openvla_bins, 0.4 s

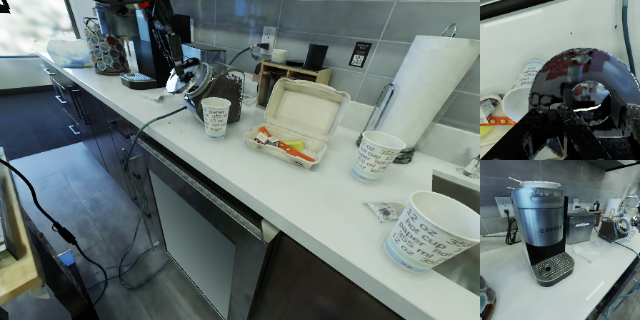R -175 -253 539, 13 72 68, -55 -52 65, 41. Camera 302, 9 -82 -56

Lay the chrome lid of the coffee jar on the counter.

138 153 103 116 119 146 4
